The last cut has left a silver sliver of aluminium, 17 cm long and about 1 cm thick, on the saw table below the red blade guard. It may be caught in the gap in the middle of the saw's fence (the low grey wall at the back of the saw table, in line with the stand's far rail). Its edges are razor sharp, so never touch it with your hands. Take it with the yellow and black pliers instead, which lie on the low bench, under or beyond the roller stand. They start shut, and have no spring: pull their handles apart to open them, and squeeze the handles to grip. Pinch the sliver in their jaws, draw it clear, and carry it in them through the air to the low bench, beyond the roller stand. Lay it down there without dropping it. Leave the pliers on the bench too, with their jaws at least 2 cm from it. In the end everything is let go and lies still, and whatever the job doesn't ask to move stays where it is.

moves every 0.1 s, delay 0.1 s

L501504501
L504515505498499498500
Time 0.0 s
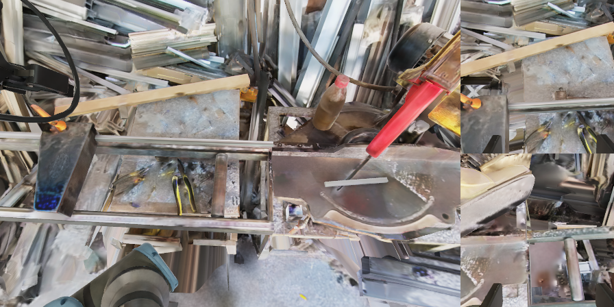C560 R679588302504588548599501488088 L415588334506588547599499490088

L510531510495497496500
L517548514491495494500
L525563514489493494500
L533575512488492495500
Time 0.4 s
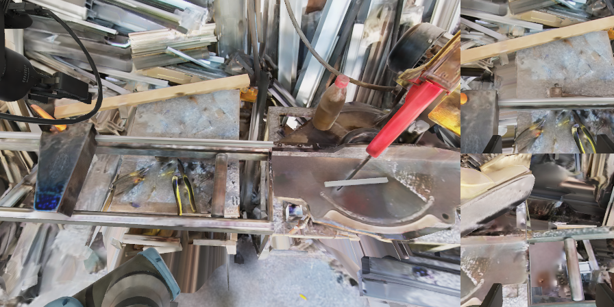C560 R679588302504588548599501488088 L420603338509591540600492495088

L541584508487491496500
L548589501486491497500
L552591491486490499500
L553590481486490501500
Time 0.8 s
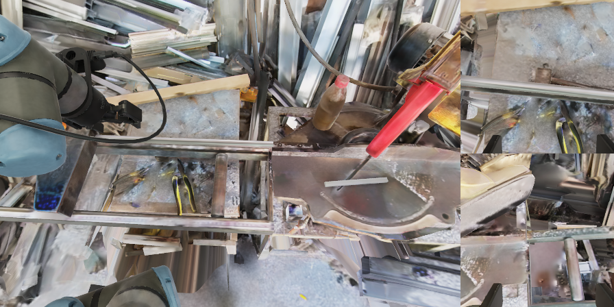C560 R679588302504588548599501488088 L436634339509596525599489508088

L550585473488490503500
L545577467490491504500
L537566465492492505500
L529554466493494505500
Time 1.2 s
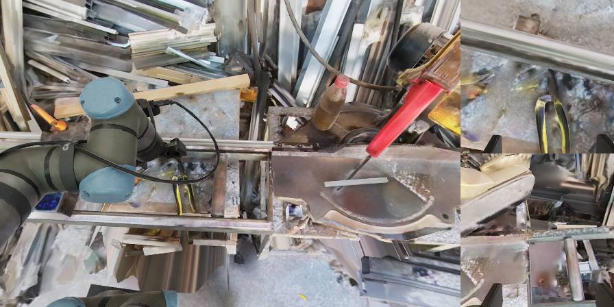C560 R679588302504588548599501488088 L453662328502599513598495521088

L521540472495495504500
L513524481498497503500
L505510492
L501502498
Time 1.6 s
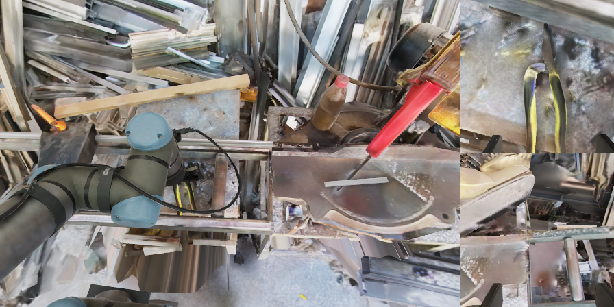C560 R679588302504588548599501488088 L459673321498600509597500525088

hold
hold
hold
L500505500500500500460
L500510500500500500460
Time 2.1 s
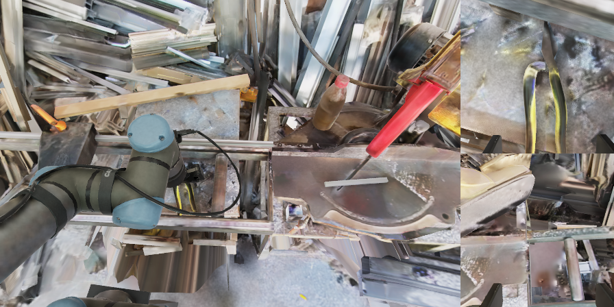C560 R679588302504588548599501488088 L459673321498600509597500525088

L500513500500500500460
L501513500499500500460
L501513500499500500460
L501513500500500500460
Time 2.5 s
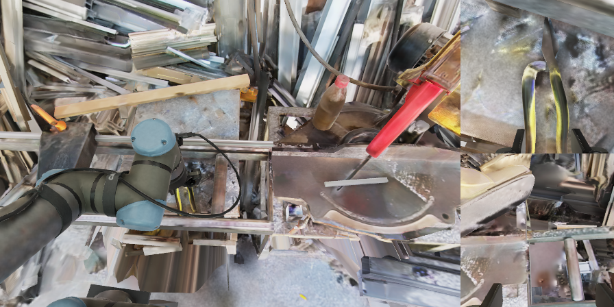C560 R679588302504588548599501488088 L459678321497600508597500525035

L500513499500500500465
L500512499500500500481
L500513499500500500493
L501513500
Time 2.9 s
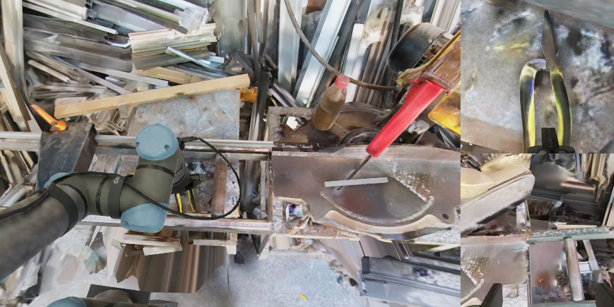C560 R679588302504588548599501488088 L459682320498600508597500525000

L501515500
L500516500
L500517500
L500517500
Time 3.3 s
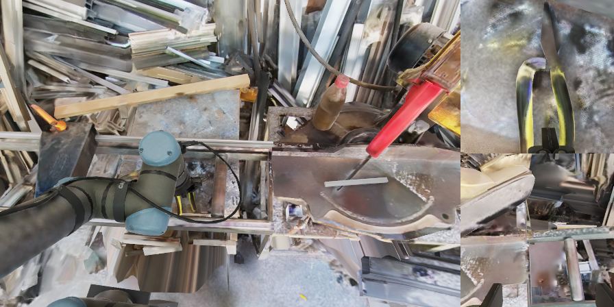C560 R679588302504588548599501488088 L459688321498600509597500525000

L497511499500504500514
L493505498500509500514
L490501498500512500528
L491500500500512500516
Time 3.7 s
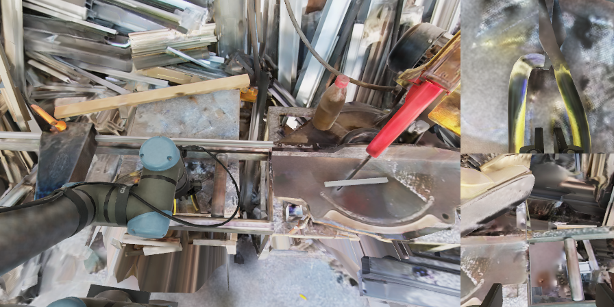C560 R679588302504588548599501488088 L457690320498600508599500517015

L492501500500511500526
L492501500500510499513
L493501500500508499518
L494501501500507500508
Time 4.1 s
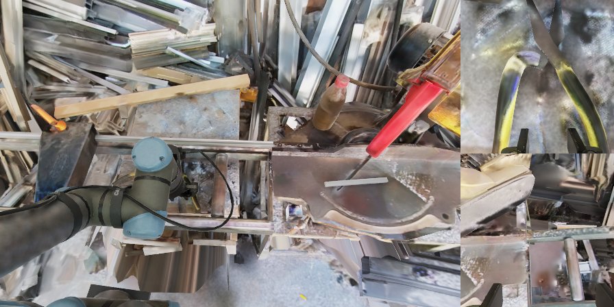C560 R679588302504588548599501488088 L455691320500600508600500505040

L497500501500504500507
hold
L500491500
L500481500
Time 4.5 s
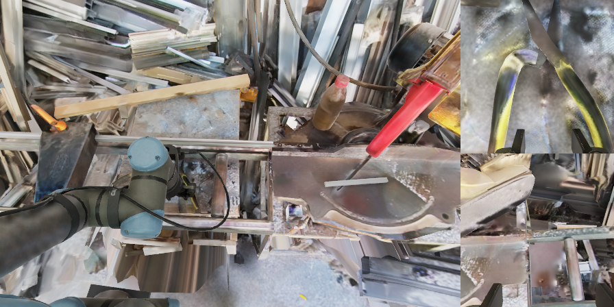C560 R679588302504588548599501488088 L453691320500600508600500501048

L496477504503503500500
L492480507506506500500
L490489508506508500500
L491495507505506500500
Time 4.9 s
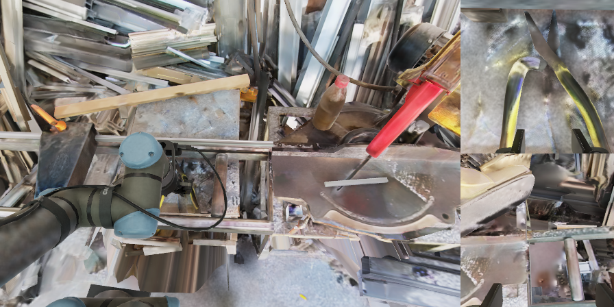C560 R679588302504588548599501488088 L451684322501599513600500495048

L493499506504505500500
L494500505504504500500
L494499504503504500500
L495499503503504500500
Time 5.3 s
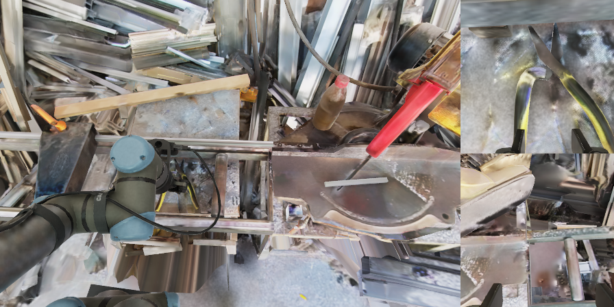C560 R679588302504588548599501488088 L449684323502598517599500489048

L496499503502503499500
L497499503502503499500
L496499503502502499500
L496500502502503500500
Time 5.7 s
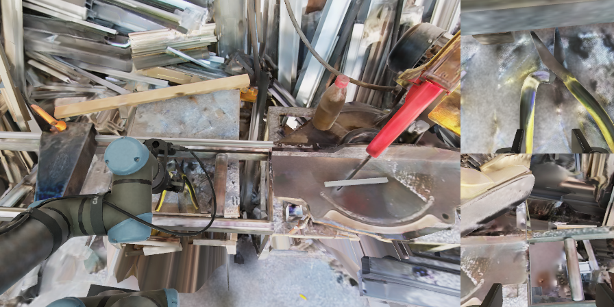C560 R679588302504588548599501488088 L448683324503598519599500486048

L497500502
L497500502502502500500
L497500502
L497499502502502500500
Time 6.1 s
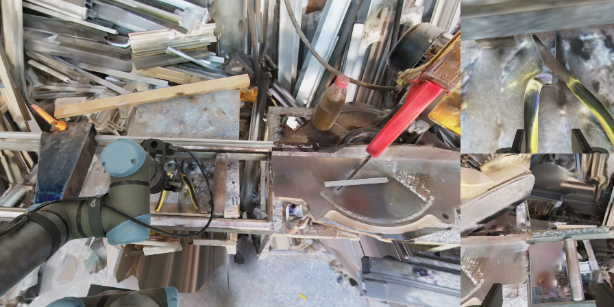C560 R679588302504588548599501488088 L447683325504598522599500483048

L498499502
L498499502502502500500
L498500502
L498500502501502499500
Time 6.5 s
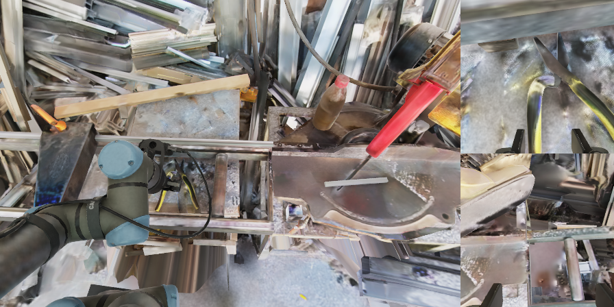C560 R679588302504588548599501488088 L446683326504597523598500482048

L497499502501502499500
L497499502502502499500
L497499502502502500500
L498499502
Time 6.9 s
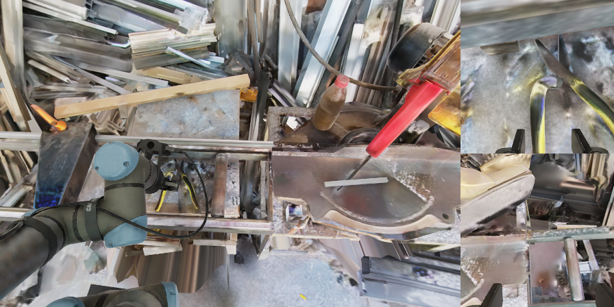C560 R679588302504588548599501488088 L445683326506597525598500479048

L499500501
L500500501
hold
hold
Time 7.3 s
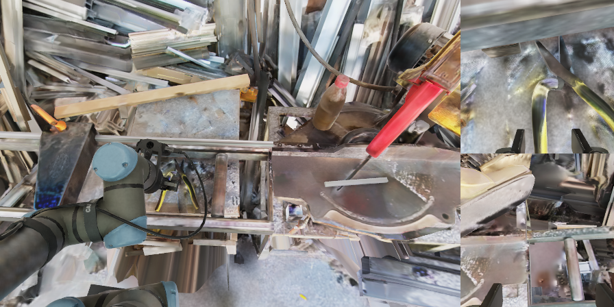C560 R679588302504588548599501488088 L445683326506597525598500479048

hold
L499506501
L498511502
L497513502
L497512501
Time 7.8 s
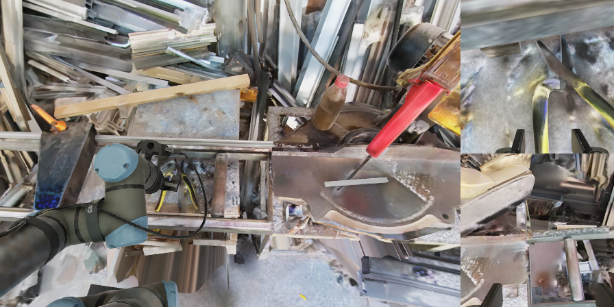C560 R679588302504588548599501488088 L444686327506597525598500479048

L498512501
L499510500
L499507500
L499504500
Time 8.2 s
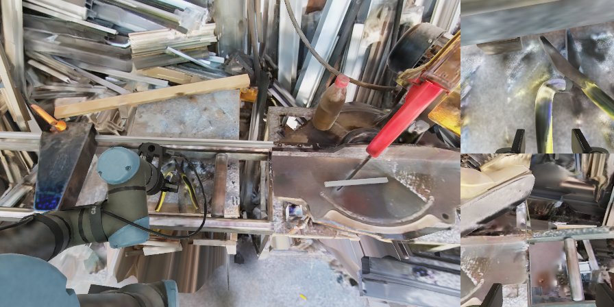C560 R679588302504588548599501488088 L444689328506597525598500479048

L499503500
hold
L500500499500500500463
L500499499500500500463
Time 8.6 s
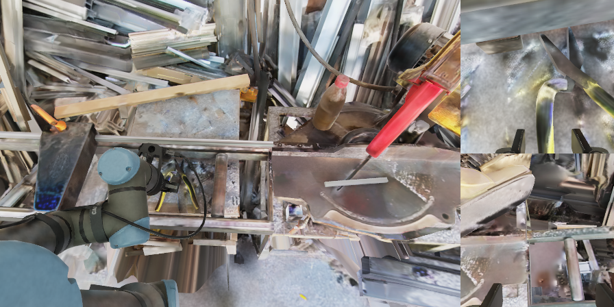C560 R679588302504588548599501488088 L443690328506597525598500479047

L500499500500500500460
L500499500500500500470
L500499501500500500476
L500499501500500500476
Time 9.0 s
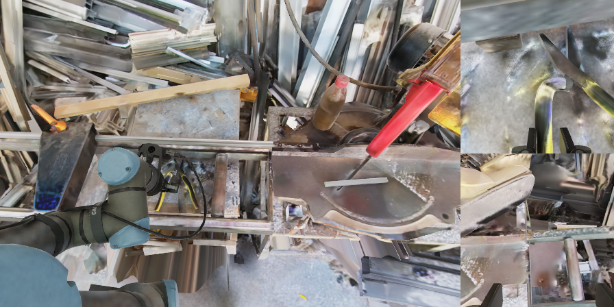C560 R679588302504588548599501488088 L444690327506597525598500479025

L500499501500500500476
hold
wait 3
L500496499
L500491499
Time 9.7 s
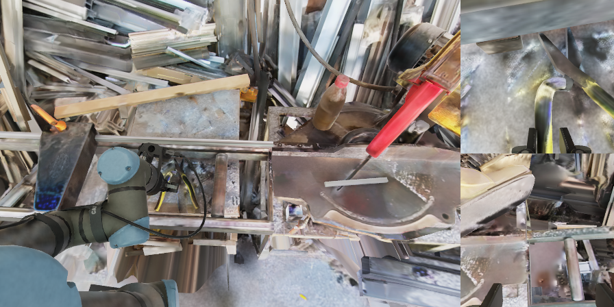C560 R679588302504588548599501488088 L444689327506597525598500479025

L500488494500503500490
L499489490500505500490
L499494489500505500490
L500498493
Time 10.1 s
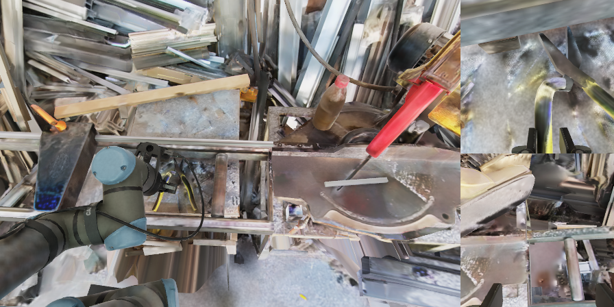C560 R679588302504588548599501488088 L443685325507597525597500474025

L500500496
L500500496
L500499496500501500490
L500500496
